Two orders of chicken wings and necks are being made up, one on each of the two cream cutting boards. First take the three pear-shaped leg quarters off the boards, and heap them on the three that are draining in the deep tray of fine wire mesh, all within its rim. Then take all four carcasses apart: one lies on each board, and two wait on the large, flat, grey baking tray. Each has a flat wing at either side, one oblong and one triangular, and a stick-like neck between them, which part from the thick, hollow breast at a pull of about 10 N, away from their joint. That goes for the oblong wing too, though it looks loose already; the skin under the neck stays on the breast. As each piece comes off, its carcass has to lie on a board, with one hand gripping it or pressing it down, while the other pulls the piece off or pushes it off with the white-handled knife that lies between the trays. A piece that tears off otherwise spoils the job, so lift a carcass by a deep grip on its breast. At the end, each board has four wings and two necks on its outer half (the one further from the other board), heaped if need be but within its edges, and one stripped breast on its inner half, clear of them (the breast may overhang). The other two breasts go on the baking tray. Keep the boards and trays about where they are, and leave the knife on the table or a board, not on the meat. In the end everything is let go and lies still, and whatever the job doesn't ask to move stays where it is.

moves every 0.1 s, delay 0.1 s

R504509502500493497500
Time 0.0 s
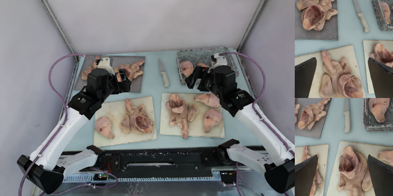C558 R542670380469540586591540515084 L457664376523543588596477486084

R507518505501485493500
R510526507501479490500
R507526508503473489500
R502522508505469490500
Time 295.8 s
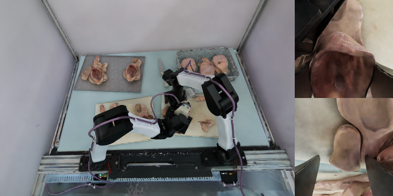C558 R516731373501600492531492405076 L527729357543557570584505445076

R500502499 L498510490495503503490
L498510490495503503490
L498510489495503503490
L498510489495503503490
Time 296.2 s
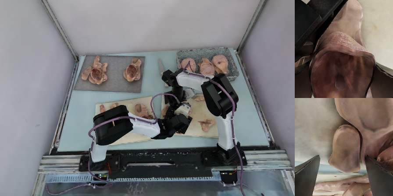C558 R516732373502600492530492405076 L527729357543557570584505445076

L498510489495503503490
R500500500500500500460 L497510490495502503490
R500500500500500500460 L497510490495502503490
R500500500500500500465 L497510490495502503490
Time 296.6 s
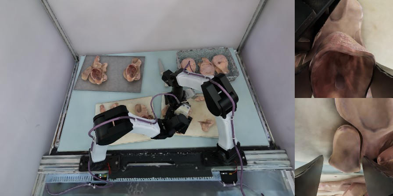C558 R516732373503600492530491405057 L527729357543557570584505445076

R499500503501500500480 L497510490495503503490
R499500503501500500480 L497510491495502503490
R499500503501500500480 L497509491495502503490
R482495508503500507490 L500507491495503501490
R465491512505499514490 L503505490495503500490
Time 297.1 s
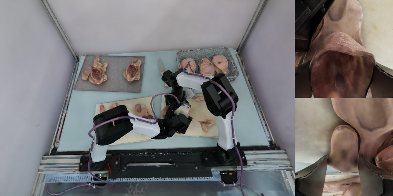C558 R516732372503600491530491405050 L527729357543557570584505445076

R446484516507497522490 L510500488495505496490
R427477521510496529490 L518495486495506493490
R399463524513493542490 L523491484495507490490
R371450527516489555490 L529487483495508488490
R407454520512492541490 L506502489495504498490
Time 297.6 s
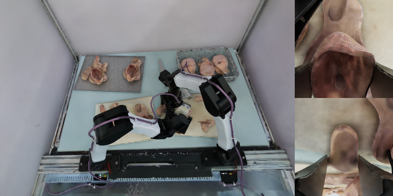C558 R503730375488599497534501406050 L527729357543557570584505445076

R459467510504497522490 L483517495496500509490
R490480505499500509490 L483517495496500509490
R500485505499501505490 L484517495496500508490
R498485503499501505490 L485516494496500508490
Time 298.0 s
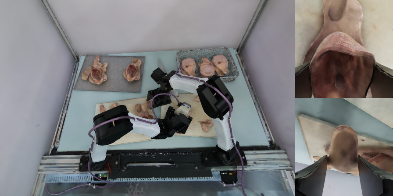C558 R488725377468595502537515408050 L527729357543557570584505445076

R496484502499500505490 L486516494496500508490
R496484501499500505490 L486516493496500508490
R496484501499500505490 L486516494496500508490
R496485502499500505490 L486516494496500507490
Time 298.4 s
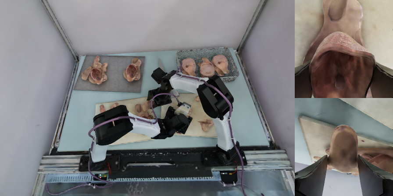C558 R488725377467595502537514408050 L527729357543557570584505445076

R496485502500500505490 L486516494496500507490
R496487502500500504490 L486516494496500507490
R498491500 L485516494496500508490
R498492500 L485516494496500508490
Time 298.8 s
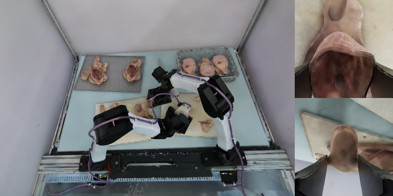C558 R487723378464593500536514408050 L527729357543557570584505445076

R499494501 L486516493496500507490
R500494501 L486516493496500507490
R500495501 L486516494496500507490
R500497501 L485516494496500507490
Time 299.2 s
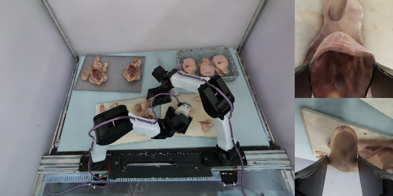C558 R487721378463593501536515408050 L527729357543557570584505445076

L485516494496500508490
L486516493496500508490
R500502501 L485516493496500508490
R500502500 L486516494497500507490
R500502500 L486515494497500507490
R501503500 L485516494497500507490
R501503500 L485516494496500508490
R501503500 L485516495496500508490
R501503500 L484516495496500508490
R501502500 L485516494497500507490
R515501503499501498490 L486516494497500507490
R530499506499502496490 L486516493496500507490
R544497507498503494490 L485516494496500508490
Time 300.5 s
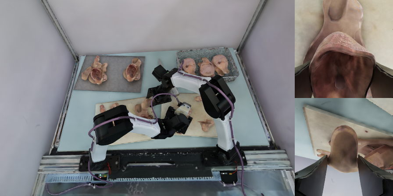C558 R489721379463593501534515407050 L527729357543557570584505445076

R538496503498502495490 L485516494496500508490
R540496498498500494490 L485516494496500508490
R541499496498499493490 L486516494497500507490
R548501496496500491490 L486516494497500507490
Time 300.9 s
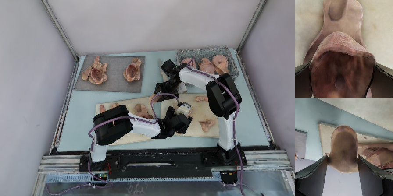C558 R500717383465594503530514405050 L527729357543557570584505445076

R542503495497500492490 L486515494497500507490
R543502495497500491490 L484516495496500508490
R543502492497499491490 L484516495496500508490
R549501492496499491490 L485516494496500508490
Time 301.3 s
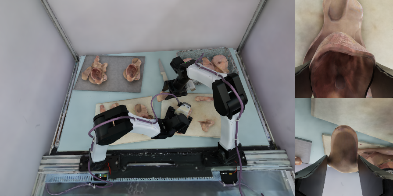C558 R510716386469595503526511404050 L527729357543557570584505445076

R542503491496499492490 L486516493497501507490
R544504486495500491490 L486516493497501507490
R543506480495499490490 L485516494497500507490
R548506477494500490490 L485516494496500508490
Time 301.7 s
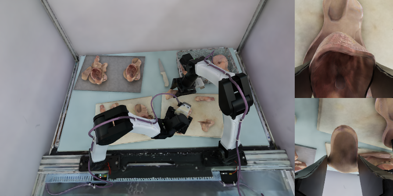C558 R523715387474597502523508403050 L527729357543557570584505445076

R540505480495499491490 L485516494496500508490
R541506476495500491490 L485516494496500508490
R539509469495500490490 L485516494497500507490
R543511462493500490490 L486515494497500507490
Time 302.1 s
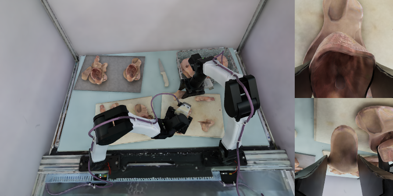C558 R533715385479598501520506402050 L527729357543557570584505445076

R536509469494500491490 L485516494497500507490
R533509468495500491490 L485516495496500508490
R531513462494500491490 L484516495496500508490
R534515454493500491490 L485516494496500508490
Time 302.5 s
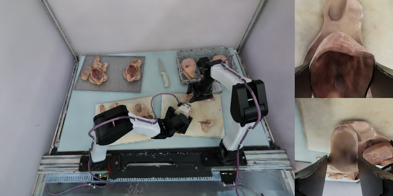C558 R544715376485599499516501401050 L527729357543557570584505445076

R529512464495500492490 L486516494497500507490
R528512464495500491490 L486515494497500507490
R527514461495499491490 L486516494497500507490
R531517453493500491490 L485516494496500508490
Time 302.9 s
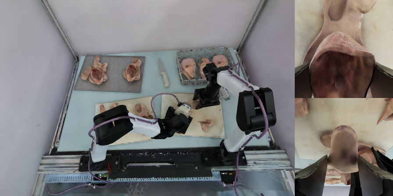C558 R551717367489599497513499401050 L527729357543557570584505445076

R527514462494500492490 L485516494496500508490
R526515464495500492490 L485516495496500508490
R524517465494499491490 L485516494497500507490
R524520462493499491490 L486516494497500507490
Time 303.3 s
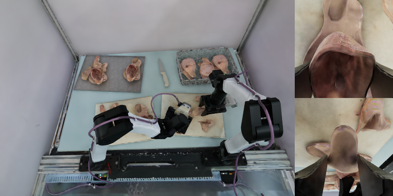C558 R558719358493600497509497400050 L527729357543557570584505445076

R523518466494499492490 L486516494497500507490
R520515472494499493490 L485516494496500508490
R516517478495498494490 L485516495496500508490
R512519483495497495490 L485516495496500508490
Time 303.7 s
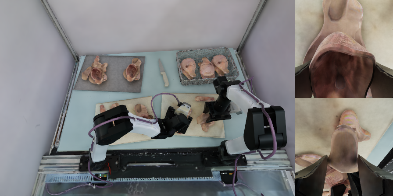C558 R562721352497600495506495400050 L527729357543557570584505445076

R509520485495496495490 L486516494497500507490
R508520487495497496490 L486516494497500507490
R508519489496497496490 L486515494497500507490
R508520489496497496490 L485516495496500508490
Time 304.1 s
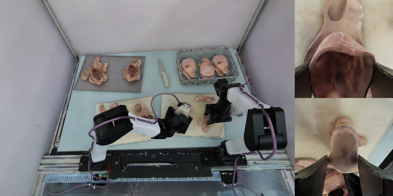C558 R563724350497600495506495400050 L527729357543557570584505445076

R508520488495497496490 L485516495496500508490
R507517488495497496490 L485516494496500508490
R507514488494497496490 L486516494497500507490
R507513488494497496490 L486515494497500507490
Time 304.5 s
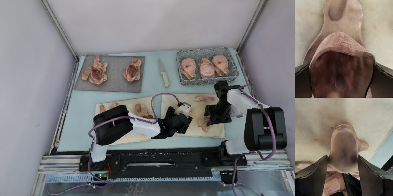C558 R563726351497600496506497400050 L527729357543557570584505445076

R507513487494497496490 L486516494497500507490
R507513487494497496490 L485516494496500508490
R506513487493497496490 L485516494496500508490
R505510488494497497528 L485516495497500508490
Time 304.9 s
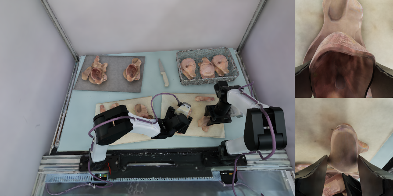C558 R564727350498600495507496400050 L527729357543557570584505445076

R504506492496498498528 L485516494497500507490
R502502495498499499525 L486515494497500507490
R502501497 L485516495497500508490
L484516495496500508490
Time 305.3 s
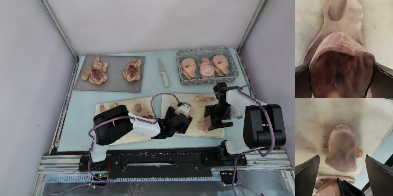C558 R565729348501600492509492401077 L527729357543557570584505445076

L484516495497500508490
L485516494497500508490
L485516493497500508490
L485516494496500508490
L484516495497500508490
L485516495497500507490
L485516494497500507490
L485516494497500508490
L485516495497500508490
L484516495497500508490
L485516495497500508490
L485516495497500508490
L485516494497500508490
L494503499499499502490
L503489503502498497490
L510476507504497492490
L516463511506496487490
L522449515509495481490
L528436518511494476490
L528437518511495476490
L528438517510495477490
L528438517510495477490
L528438517510495477490
L528438517510495477490
L528438517510495477490
L527439517510495477490
